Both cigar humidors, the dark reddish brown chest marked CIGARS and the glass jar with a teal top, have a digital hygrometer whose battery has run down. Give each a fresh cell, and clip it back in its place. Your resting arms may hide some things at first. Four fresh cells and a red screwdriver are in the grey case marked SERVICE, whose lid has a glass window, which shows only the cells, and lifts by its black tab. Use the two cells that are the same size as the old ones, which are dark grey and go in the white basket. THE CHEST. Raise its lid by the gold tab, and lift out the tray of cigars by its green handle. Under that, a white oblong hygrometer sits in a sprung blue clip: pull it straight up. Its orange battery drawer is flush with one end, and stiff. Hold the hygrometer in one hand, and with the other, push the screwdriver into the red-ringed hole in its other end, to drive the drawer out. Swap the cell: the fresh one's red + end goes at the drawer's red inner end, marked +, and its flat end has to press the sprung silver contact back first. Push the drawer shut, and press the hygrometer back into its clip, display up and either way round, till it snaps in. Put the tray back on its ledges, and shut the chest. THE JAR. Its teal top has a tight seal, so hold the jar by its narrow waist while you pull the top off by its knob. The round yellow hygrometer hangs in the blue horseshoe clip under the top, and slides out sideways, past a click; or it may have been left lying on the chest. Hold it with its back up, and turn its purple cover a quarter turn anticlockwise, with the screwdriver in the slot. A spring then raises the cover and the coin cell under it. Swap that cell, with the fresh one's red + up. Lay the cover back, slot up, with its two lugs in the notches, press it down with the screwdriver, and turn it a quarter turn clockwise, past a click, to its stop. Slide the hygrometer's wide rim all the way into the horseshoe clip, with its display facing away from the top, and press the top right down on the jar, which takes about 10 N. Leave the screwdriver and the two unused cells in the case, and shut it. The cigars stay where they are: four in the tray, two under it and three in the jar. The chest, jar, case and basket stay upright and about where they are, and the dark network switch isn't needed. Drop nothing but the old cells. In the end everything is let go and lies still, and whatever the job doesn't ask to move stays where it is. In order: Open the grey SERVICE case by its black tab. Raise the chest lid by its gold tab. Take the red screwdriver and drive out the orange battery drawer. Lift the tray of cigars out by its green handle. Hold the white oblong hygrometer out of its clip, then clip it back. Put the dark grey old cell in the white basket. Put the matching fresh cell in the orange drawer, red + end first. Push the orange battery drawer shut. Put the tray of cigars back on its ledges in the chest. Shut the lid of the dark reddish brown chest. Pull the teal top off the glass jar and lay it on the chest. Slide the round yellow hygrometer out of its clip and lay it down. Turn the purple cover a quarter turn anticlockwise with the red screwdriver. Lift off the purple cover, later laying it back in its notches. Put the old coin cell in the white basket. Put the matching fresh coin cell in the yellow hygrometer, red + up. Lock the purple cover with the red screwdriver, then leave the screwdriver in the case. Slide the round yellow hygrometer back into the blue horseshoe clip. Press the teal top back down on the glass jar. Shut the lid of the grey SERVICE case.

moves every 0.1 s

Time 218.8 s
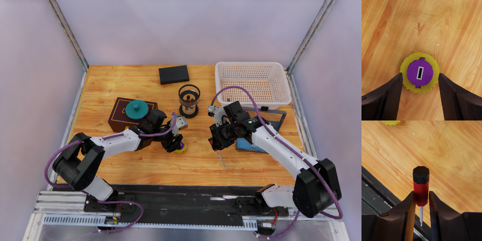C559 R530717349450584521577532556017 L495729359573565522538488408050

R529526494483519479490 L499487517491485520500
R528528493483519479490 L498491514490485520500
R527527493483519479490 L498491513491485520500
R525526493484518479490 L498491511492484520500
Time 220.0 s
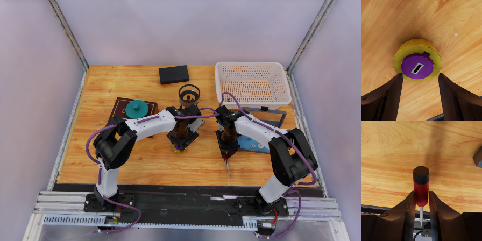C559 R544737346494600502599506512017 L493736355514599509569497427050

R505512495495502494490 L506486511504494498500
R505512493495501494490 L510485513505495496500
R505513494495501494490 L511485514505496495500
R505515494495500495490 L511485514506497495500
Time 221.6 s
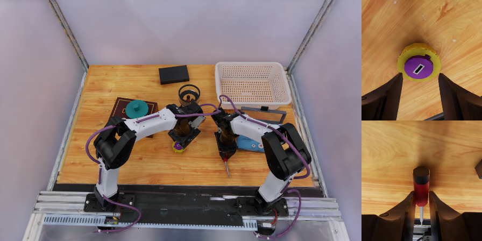C559 R544742347498600500599502510018 L496733358516598513572498430050

R503501495 L500498500
R503501495
R503501495
R503501495
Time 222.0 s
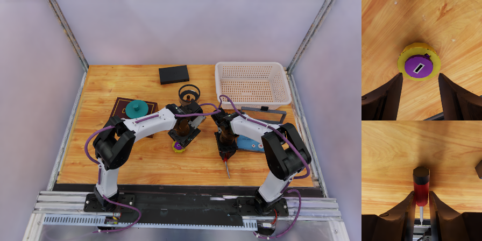C559 R544742347498600500599502510017 L496732358516598514572498430050

R503501495
R503501495
R503501496498500499519 L502500505500492500500
R503501495498500499519 L504498511500484500500
R503493496498500499518 L504498510500485500500
R500484500 L501503506499489501500
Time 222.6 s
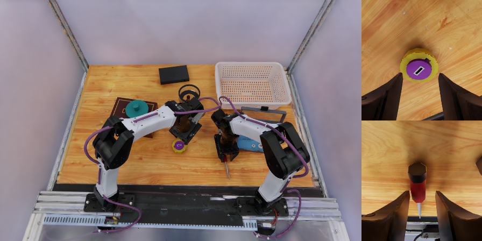C559 R546742344501600495600499510035 L499729362519596519578496438050

R498475504 L495512498496494504500
R495469509504500503500 L494514495496497505500
R491466511510493506493 L494514495496498505500
R488466511515486508493 L494514496496499505500
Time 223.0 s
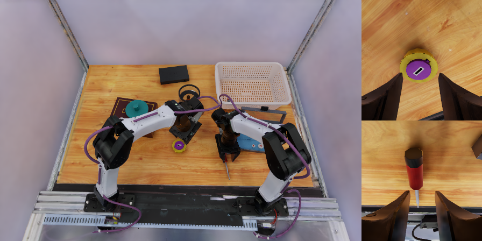C559 R547739342503600492599498510034 L499729362518596519580496440050

R489469507518480510494 L495513496496499505500
R490472505518476510500 L496509497498500503500
R494478503518475509500 L499503499
R493481505518474509500 L501498501
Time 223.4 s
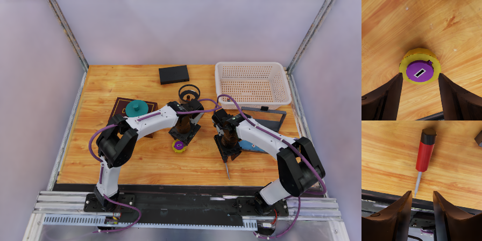C559 R545731340496600504595502530029 L497733361514598515581498441050

R492487505519473510500 L501498501
R490491507520473511500 L501498501
R489496510518477510500 L501498501
R487498513517481510500 L501498501
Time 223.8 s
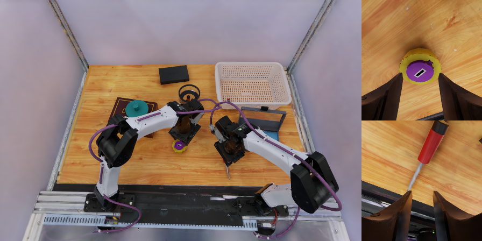C559 R546731336490599512586502550029 L497733361514598516581498441050

R485499515515484510500 L501498501
R485500515514485510500 L501498501
R484499514514486511500 L501498501
R483495516513489510500
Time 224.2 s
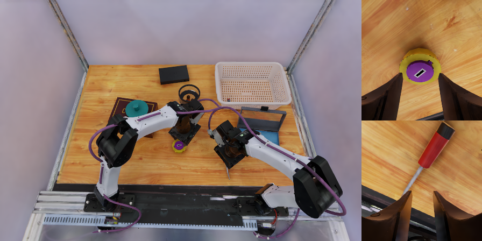C559 R547734336487598516580501560029 L497733361514598516581498441050

R483492516512492510500 L501498500
R482490517510494509500
R484490516509495509500
R485490514508496509500
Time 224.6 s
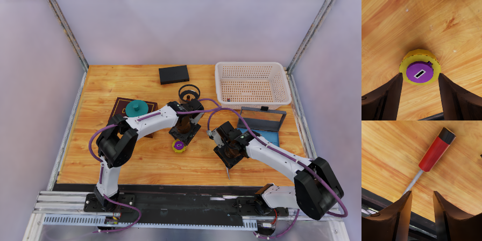C559 R546734337485597518578500562029 L497732361514598516581498441050

R485490513508496508500
R487491512507497508500
R490494509505498506500
R493497505503499503500
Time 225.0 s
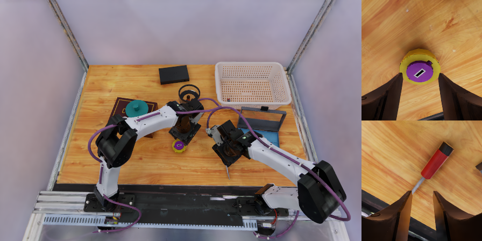C559 R543732339479595523576501564029 L498732361515597516581498441050

R497499502
L499502499
L499502499
L499502499
L499502499
L499502499
L499502499
L499502499
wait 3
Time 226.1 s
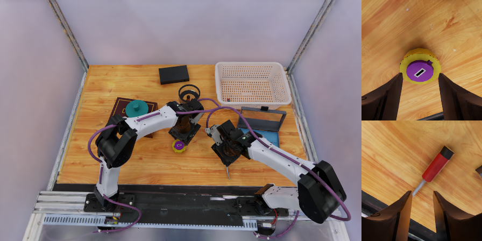C559 R542732340477594524576501565029 L497732361515598516581498441050

hold
L499503498499502500500
L497506497499505500500
L496508495499507500500
L496508495500508500500
L499503497500507499500
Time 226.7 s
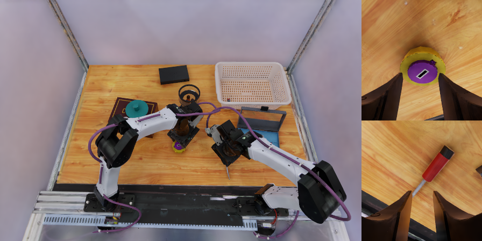C559 R542732340478594524576501565029 L495735359513598514578499437050

L502498500501505498500
L504495501501503497500
L504498500501502497500
L503501499
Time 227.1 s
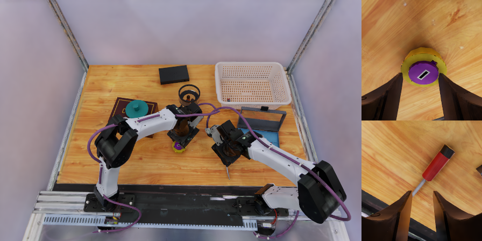C559 R542732340478595524576501565029 L495736360514598515576499435050

L502504499
L502505499
L503503500
L503502500
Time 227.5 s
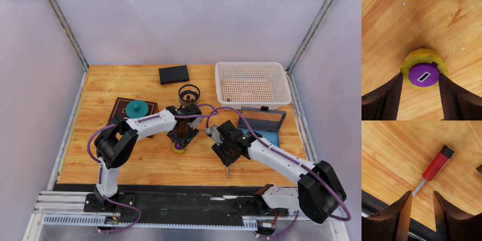C559 R542732340478595524576501565029 L495737360514598516576499435050

L503502500
L503502500
L503501500
L503502499
L503502499
L503501500
L503501500
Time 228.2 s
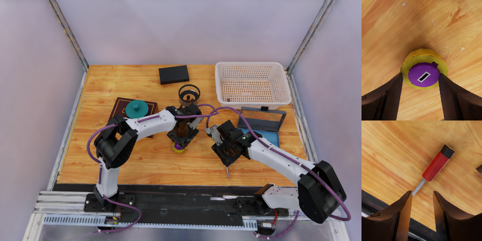C559 R542732340478595524576501565029 L495737360515598516576499435050

L503501500
L502502499
hold
L498502498
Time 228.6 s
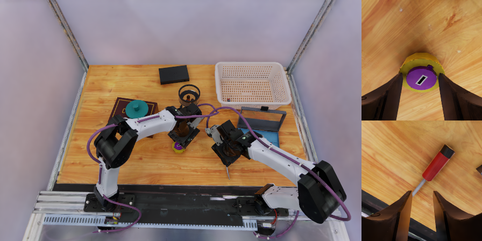C559 R542732340478595524576501565029 L496737360517597516575498434050

L497501498
L497501498
L497501498
L497501498
L497501498
L497501498
L497501498
L497501498
L497501498
L498501498
L498501499
hold
L499500499
L499498499
L499498499499498501500
L499498499499497501500
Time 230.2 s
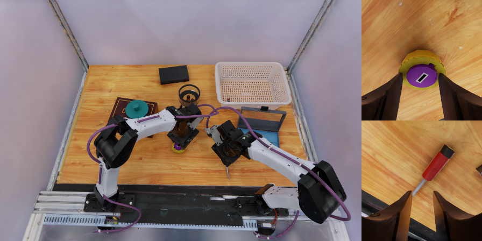C559 R542732340478595524576501565029 L495737359516598515575498434050

L501498500500495500500
L504498502502494498500
L505498503502495498500
L507499505503496497500
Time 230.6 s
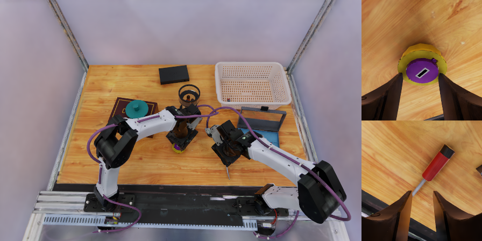C559 R542732340478595524576501565029 L494737357513598512578498437050

L507500505503498497500
L507500506503498497500
L507500506503498497500
L507500506503498497500
L507500506503499497500
L507500506504499497500
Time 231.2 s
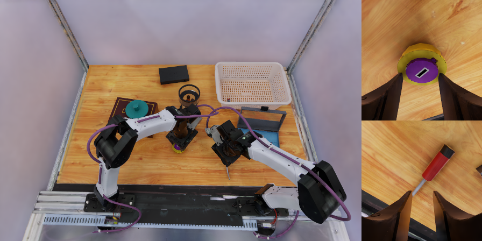C559 R542732340478595524576501565029 L494737357513598512578498438050

L507500506503499497500
L506500506503499498500
L505500506503499498500
L505500505503500498500
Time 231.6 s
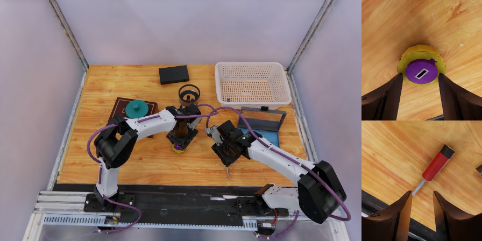C559 R542732340478595524576501565029 L494737358514598513579497439050

L504500505503500498500
L502501503
L501501502
hold
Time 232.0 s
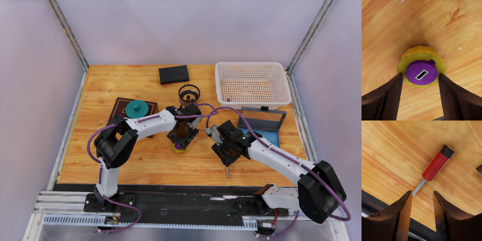C559 R542732340478595524576501565029 L495737359515598515579497439050

hold
L500500502
L500499502
L501498503
L501498503
L501498502
L501498502
L501499502
L501499503
L501499503
L501499502
L501499502
L501499502
L501499503
L501499503
L501499502
L501499502
L501497502
L501495503501501500500
L501494503501502500500
L501492503501503500500
L502492503501503500500
L502492503
L502492503
L502492503
L502492503
L501492503
L500495501
L497499499
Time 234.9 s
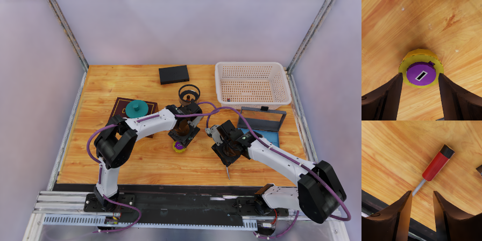C559 R542732340478595524576501565029 L497735360517597516578497437050

L496502497
L497503497
L498504497
L497505497
L497506497
L497507497
L497507497
L497507497
L497507497
L497507497
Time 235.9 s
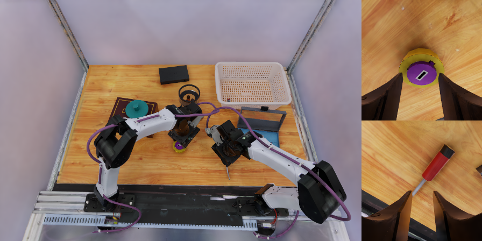C559 R542732340478595524576501565029 L496735360517597516577497437050

L497507497
L496506497
L497505497
L498503498
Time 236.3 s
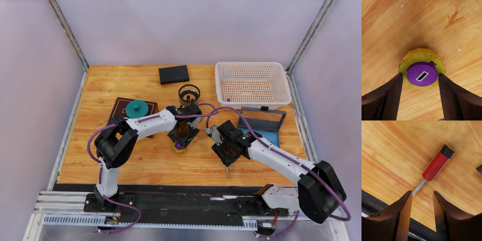C559 R542732340478595524576501565029 L496737359516598515577498437050

hold
hold
hold
L500500500500500500460
L500500500500500500460
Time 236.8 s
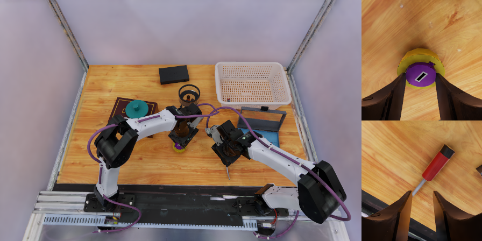C559 R542732340478595524576501565029 L496737359516598515577497437041

L499500500500500500460
L499500500500500501460
L499500499500500501460
L499497499
L499495500
L499491500
L499488500
L499482500
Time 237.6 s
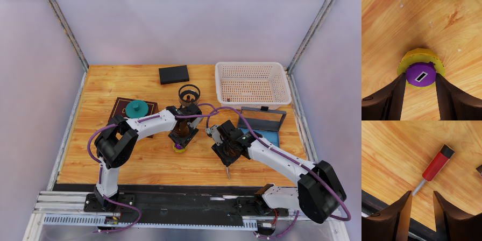C559 R542732340478595524576501565029 L496737359516598515577497437041

L499476500
L501477502
L504478503
L505481504502500497490
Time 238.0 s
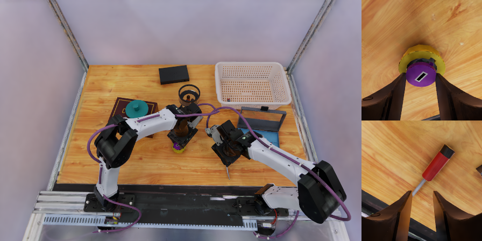C559 R542732340478595524576501565029 L494735358513598513577499437041

L505482504502500497490
L506482505502500497490
L506482505502500496490
L506484505502500496490
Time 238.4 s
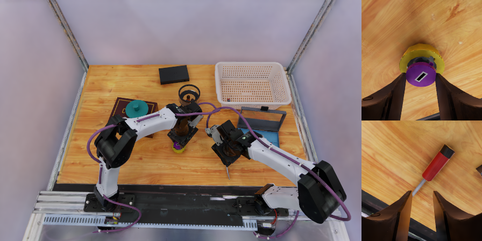C559 R542732340478595524576501565029 L494734359513598513577499437041

L504488503502500497490
L503491500
L503494500
L502498500
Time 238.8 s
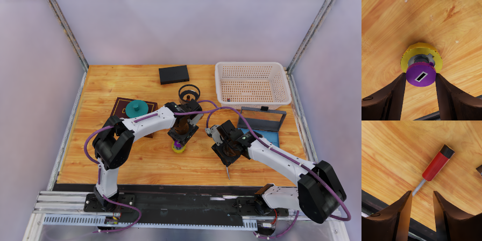C559 R542732340478595524576501565029 L495731359515598515577498437041

hold
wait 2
L489492497498496500490
L477482494497492501490
L471477491497490502490
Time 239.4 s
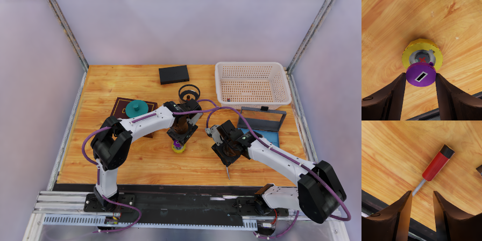C559 R542732340478595524576501565029 L494728359515598516579498438041

R487495497499499500500 L461478489496488502490
R473489493499497500500 L454487485494488503490
R465486491499497499500 L451498482493488505490
R462484495499498499500 L448505479492489506490
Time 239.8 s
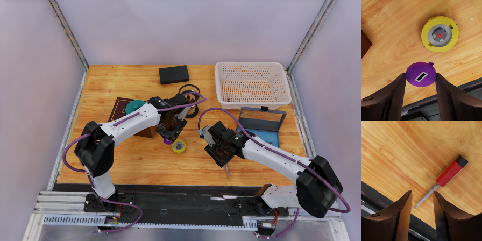C559 R534729338476594522572502570029 L483720357514598517585497447041

R465486500498501498500 L449508479492489505490
R468489503498501498500 L450509479492490504490
R467491509498501497500 L450509480493490504490
R468493513498500497500 L451510480493491503490
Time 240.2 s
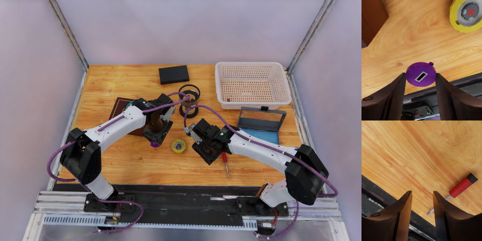C559 R521726340477595520570502572029 L469719354510598515590497456041

R468494517498499497500 L453511480493493503490
R469497520498499498500 L452512479493493503490
R470499522498498497500 L451512479493494503490
R471500522498497497500 L453512478492495503490
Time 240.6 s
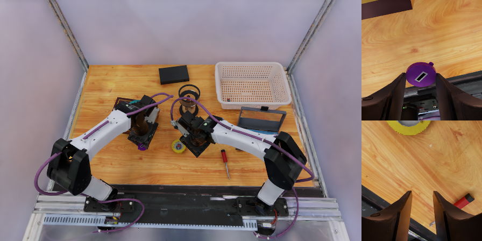C559 R512725346478596519569502572029 L457719351508599515593497465041

R470504523498496497500 L453510478492495503490
R472506521498495497500 L455509478492495503490
R475507519498494497500 L457509478491496503490
R483505512498495498500 L468510480492498503490
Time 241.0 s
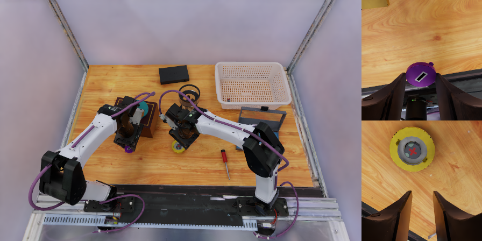C559 R500727356479596518567501574029 L442718347505599514597498474041

R486505507498495498500 L481511483492500502490
R488505504497496499500 L492512485492502501490
R486505504497496499500 L495512487493502501490
R487506503497496499500 L496511488493501501490
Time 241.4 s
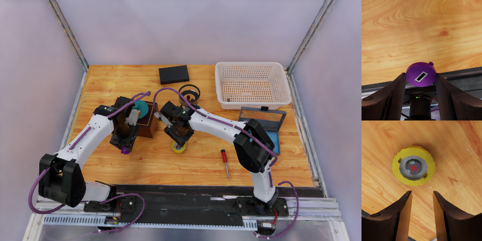C559 R496729359480596517566500576029 L440718346505599513596499474041

R490505500498496499500 L496511488493501501490
R492503499498496499500 L496511488494501501490
R492503499498496499500 L496510490494501501490
R492502500498497499500 L497508493496500501490
